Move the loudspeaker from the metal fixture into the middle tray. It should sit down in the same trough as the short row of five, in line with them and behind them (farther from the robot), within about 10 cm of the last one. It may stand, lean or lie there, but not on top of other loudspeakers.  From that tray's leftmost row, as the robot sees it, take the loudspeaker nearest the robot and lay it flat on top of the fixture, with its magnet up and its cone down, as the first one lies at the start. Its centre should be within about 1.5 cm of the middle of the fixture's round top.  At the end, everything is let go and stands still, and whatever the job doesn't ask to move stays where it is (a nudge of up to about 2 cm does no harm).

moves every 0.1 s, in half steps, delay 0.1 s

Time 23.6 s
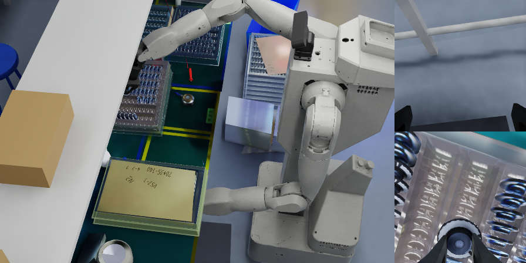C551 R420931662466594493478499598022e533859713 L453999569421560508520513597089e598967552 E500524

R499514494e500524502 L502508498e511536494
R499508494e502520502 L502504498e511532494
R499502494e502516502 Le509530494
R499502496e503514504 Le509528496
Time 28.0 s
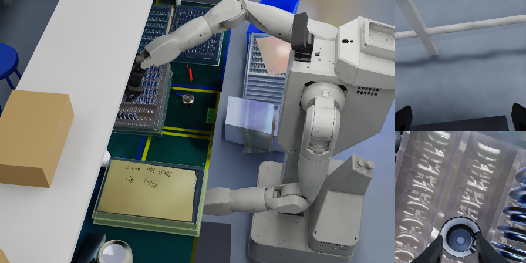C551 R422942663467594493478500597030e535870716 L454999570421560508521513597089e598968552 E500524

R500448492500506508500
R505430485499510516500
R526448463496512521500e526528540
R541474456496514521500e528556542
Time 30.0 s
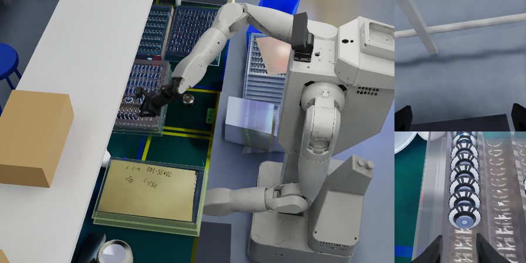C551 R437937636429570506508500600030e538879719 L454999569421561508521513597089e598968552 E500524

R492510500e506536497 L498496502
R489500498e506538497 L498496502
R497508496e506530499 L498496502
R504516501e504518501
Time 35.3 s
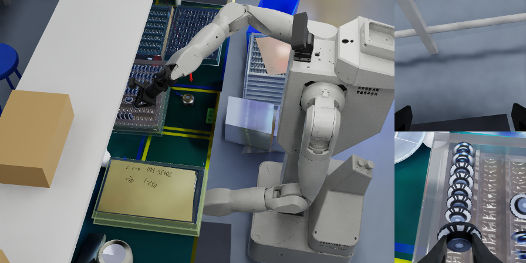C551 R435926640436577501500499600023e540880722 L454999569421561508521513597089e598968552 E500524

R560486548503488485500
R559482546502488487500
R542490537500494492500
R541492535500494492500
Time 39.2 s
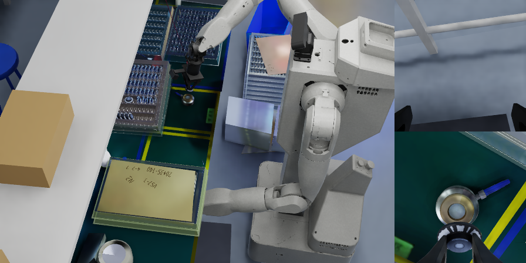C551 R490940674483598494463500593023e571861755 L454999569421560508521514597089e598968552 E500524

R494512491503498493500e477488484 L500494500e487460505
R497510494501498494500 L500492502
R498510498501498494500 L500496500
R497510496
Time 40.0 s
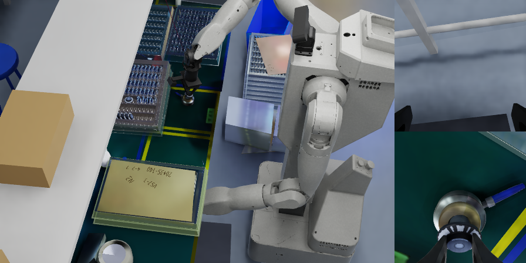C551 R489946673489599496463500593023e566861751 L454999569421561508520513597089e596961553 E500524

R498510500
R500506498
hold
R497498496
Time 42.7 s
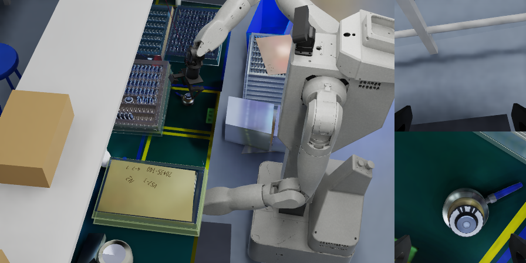C551 R490939671484598494461500592089e569859753 L454999569421561508520513597089e595961554 E500524

R531440500493500516500
R537456503494500511500
R519470503496500509500 L500496502
R503482504
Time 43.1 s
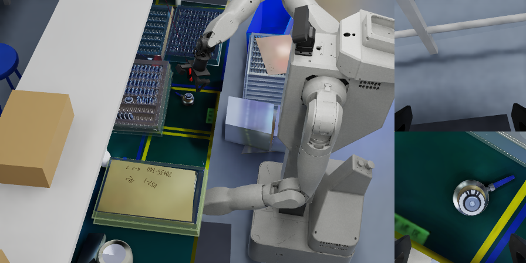C551 R495928671475596489461500592089e577860758 L454999569421561508520513597089e595961554 E500524

R497494505
hold
hold
hold
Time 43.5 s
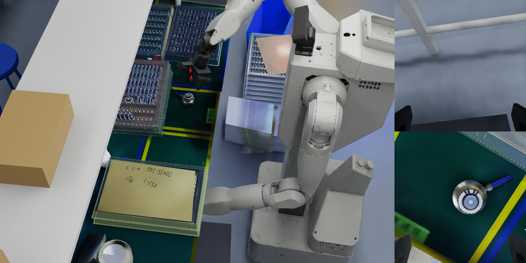C551 R495927671473595489461500592089e579860759 L454999569421561508520513597089e595961554 E500524

hold
hold
hold
hold
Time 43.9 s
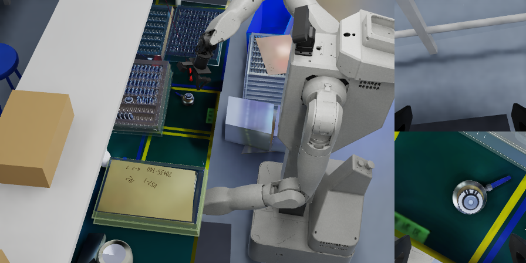C551 R495927671473595489461500592089e579860759 L454999569421561508520513597089e595961554 E500524

hold
hold
hold
hold
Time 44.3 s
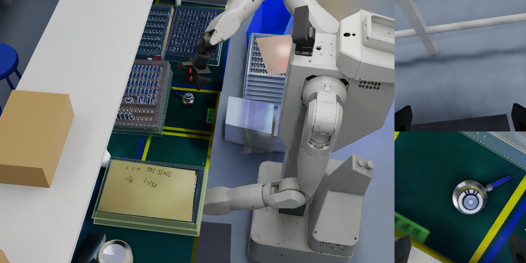C551 R495927671473595489461500592089e579860759 L454999569421561508520513597089e595961554 E500524

hold
R498496500
hold
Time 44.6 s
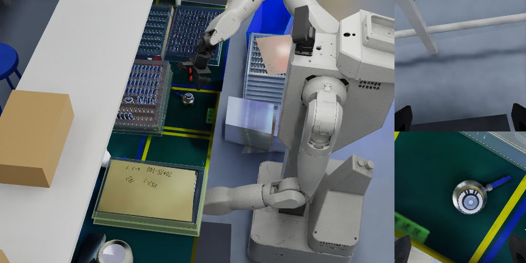C551 R495927671473595489461500592089e579860759 L454999569421561508520513597089e595961554 E500524

done
